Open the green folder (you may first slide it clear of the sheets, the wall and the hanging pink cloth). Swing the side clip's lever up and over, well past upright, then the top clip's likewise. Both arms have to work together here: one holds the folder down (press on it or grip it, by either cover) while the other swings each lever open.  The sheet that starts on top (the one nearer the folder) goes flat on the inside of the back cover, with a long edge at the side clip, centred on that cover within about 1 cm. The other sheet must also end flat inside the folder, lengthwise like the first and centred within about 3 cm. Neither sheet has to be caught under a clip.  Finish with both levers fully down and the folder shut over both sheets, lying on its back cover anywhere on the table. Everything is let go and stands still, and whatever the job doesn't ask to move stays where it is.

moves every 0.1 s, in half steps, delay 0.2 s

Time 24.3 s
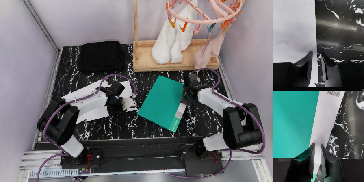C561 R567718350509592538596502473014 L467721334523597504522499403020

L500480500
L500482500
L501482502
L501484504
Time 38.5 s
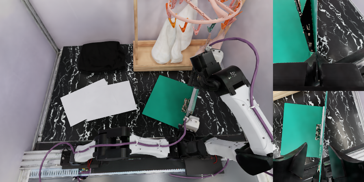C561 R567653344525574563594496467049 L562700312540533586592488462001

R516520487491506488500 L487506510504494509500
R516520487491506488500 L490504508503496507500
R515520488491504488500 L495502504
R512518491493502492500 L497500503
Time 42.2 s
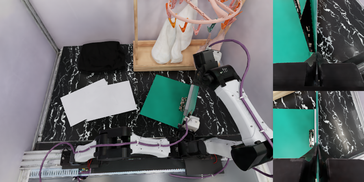C561 R574665353529576558592493462001 L561701314536533587593494464001

R496504501
R496504501
R496504501
R496504501
R498504501
R498504501
R498504501
R499504503
R499504503
R499504503 L500498500500500500527
R499504503 L500500500500500500527
L500500500500500500523
R500496496
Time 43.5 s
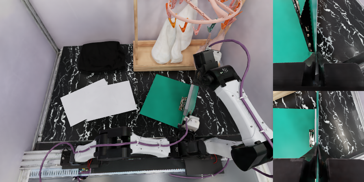C561 R574665353529576559592494462001 L561701314536533587593494464015

R503492492
R503492492
R503492492
R503492492 L492500480
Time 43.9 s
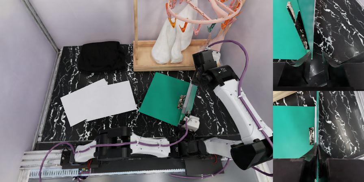C561 R573666354528576559592496462001 L561701314536533587593494464027

R503492492 L485498461
R503492492 L476498443
R504492494 L469494432
R506492493502498499499 L448478465
R509492495 L428460502
R507492497505496502499 L411450537
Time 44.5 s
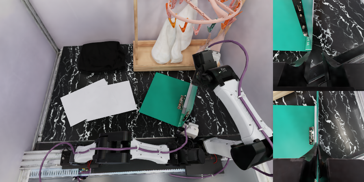C561 R573666354528577558592495462001 L559704305537533587593494463027

R505494502507494502499 L432448541500494494500
R509498507508490505499 L440452551500498494500
R514504509509486507499 L442462555499504496500
R515510511508484510499 L438476550499508503500
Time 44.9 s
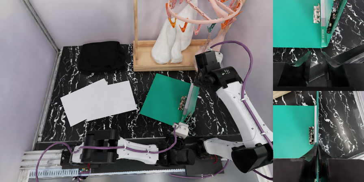C561 R574665352527577558593496463001 L547699307536533587593495464027

R520508518510476515499 L455482556497520503511
R520506524512468519499 L476484561496532501511
R527508530514460525499 L496500566495546504519
R526508533515454527499 L512510568494554507512
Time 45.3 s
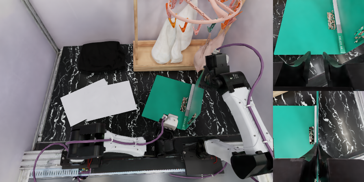C561 R579666350521578560594501466001 L536697315536534587593496463033

R519508538515448528499 L530512566494562507519
R513510540515446528499 L538510558496568506512
R506514536516446526499 L538512554496570506519
R502518533518450525499 L535516551497572508512
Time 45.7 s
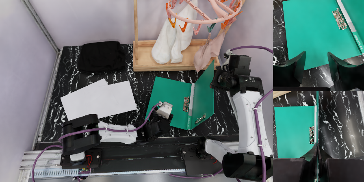C561 R588666350505578563596513476001 L533700328548540578586499448055

R494518524521456520499 L534524549497572508519
R489518517519462516499 L534532549495574510511
R485512517518470512499 L539534549495574510519
R484506519514478509499 L542522552496574506512
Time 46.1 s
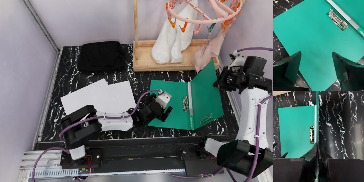C561 R592669352488575565597524491001 L533704339563545563571500429076

R485504521514484508499 L536530527497560503508
R486504520511488506499 L529546502496544501500
R488504520510490505499 L520564479496532501500
R491502521510492505499 L523564476497524499500
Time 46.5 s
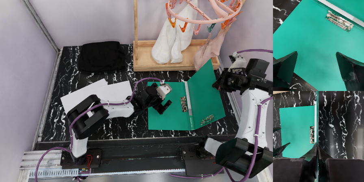C561 R591669351481573566596526498001 L535708350574549547553501415091

R493502520510492503499 L519544484500518496500
R498500518507494502499 L514534486502516495500
R501498513506496500499 L512526487502514493500
R502498510 L512526487502514493500
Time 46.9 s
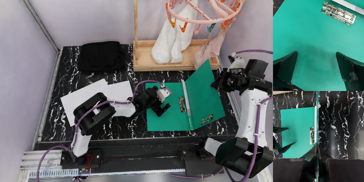C561 R590670352478571567596528501001 L535717349575552541548500412091

R502498506 L510528487500512496500
R503496503 L508528488500512496500
R505496502 L508526488500512496500
R504498500 L508526488500512496500
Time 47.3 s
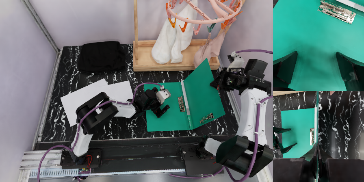C561 R590670354476570568595530504001 L535720349576551541547501412091

R504498500 L506532487499512498500
R504498500 L503534486497510499500
R504498499 L499534486496510501500
L498534484497510503500
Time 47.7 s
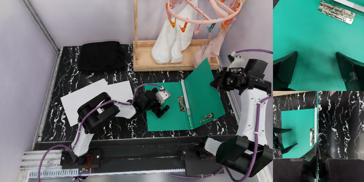C561 R590670354476569568596529504001 L537720349578548541546501411091

L495534483495510504500
L495534483495510504500
L495534483495510504500
L496534484494508507500
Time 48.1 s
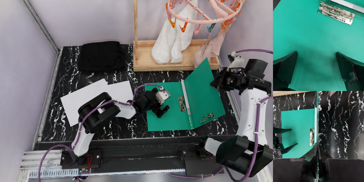C561 R590670354476569568596529504001 L537720349578546541546501411091

L492534486492508507500
L490534485493506509500
L489532487493506509500
L489532487494504511500
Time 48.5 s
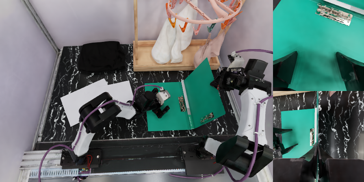C561 R590670354476569568596529504001 L538720349580544540544501410091

L489532487494502511500
L487530488494502511500
L487530488494502511500
L487528488494502511500
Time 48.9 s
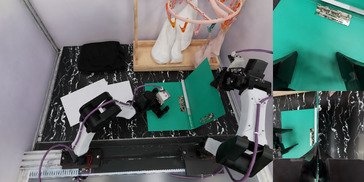C561 R590670354477569568596528504001 L538720349581544539543501410091

L487528490493500509500
L487528490493500509500
L487528490493500509500
L487528490493500509500
L487528490493500509500
L487528490493500509500
L487528490494500511500
L487526490494500511500
L487526490494500511500
L487528490493500509500
R504484511500502504514 L487526490493500509500
R506470521499504509513 L487526490493500509500
R513472523501504508528 L488526492495500510500
R516496513502502510517 L487526490495500510500
R530532501502504512529 L487526490494500511500
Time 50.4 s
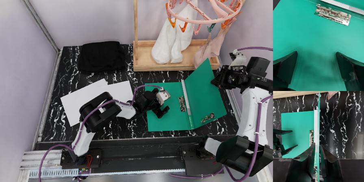C561 R592666356479568570596527503015 L538720349581544538542500409091

R543544500508502514518 L488526492494500511500
R555566502516500513531 L488526492495500510500
R558578505520496512520 L487526490495500508500
R560594511527494509531 L487526490495500508500
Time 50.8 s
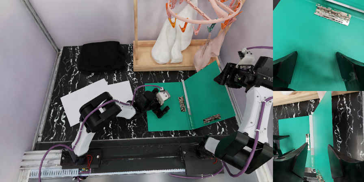C561 R600666356483566574596527497048 L538720349581544538542500409091

R560598517531492507518 L487526490494500511500
R557610521534492506521 L486526492494498511500
R556614521538492504510 L486526492494498511500
R547620520539492496507 L486526492493498509500
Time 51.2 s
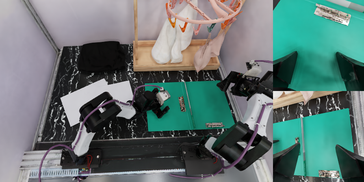C561 R612680355486559580595530494082 L538720349582544538542501409091

R544620519542492488500 L486528491494498511500
R531606520540492482500 L486526491494498511500
R527592520540492480500 L486526492494498511500
R520570518537492479500 L486526492493498509500
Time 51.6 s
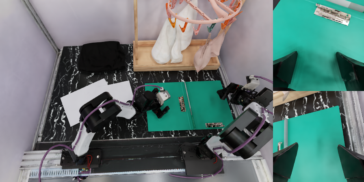C561 R621701356489549586595531494090 L538720349582544538542501409091

R513558516533492481500 L486526492493498509500
R506544510528490485500 L486528492494498511500
R503536507523490487500 L487526490494498511500
R503518503517490493500 L486526491494498511500
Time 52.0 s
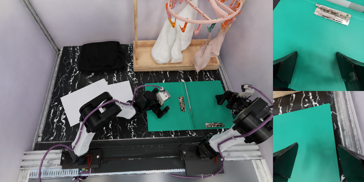C561 R626715358493540591597523497090 L538720349582544538542501409091

R502508499512490498500 L486526492493498509500
R500498496508490503500 L486526492493498509500
R503492497506490504500 L486526492494498511500
R499490498505490507500 L486526492494498511500
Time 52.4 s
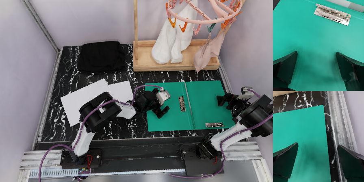C561 R630717359496534594598518498090 L538720349582544538542501409091

R488496496501490508500 L486526492494498511500
R476458494500488511500 L486526492493498509500
R474412495500488511500 L486526492494498511500
R428390496497488508500 L486526492494498511500
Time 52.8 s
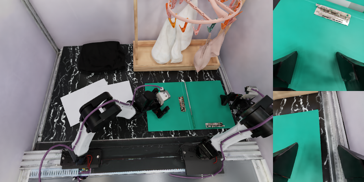C561 R634715359497533594599516498090 L538720349582544538542501409091

R381394497491488505500 L486526492494498511500
R336456493468490510487 L486526492493498509500
R317520492443492518487 L486526492493498509500
R331578484417500517476 L488526492493498509500
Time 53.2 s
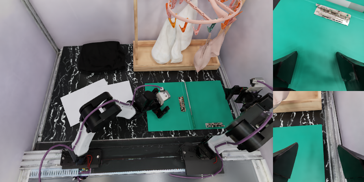C561 R629693361496529596600507502089 L538720349582544538542501409091

R350604479400506513485 L486526492494498511500
R370598480396510502475 L486526492494498511500
R380586478395512494485 L486526492494498511500
R386586471395514489475 L486526492494498511500
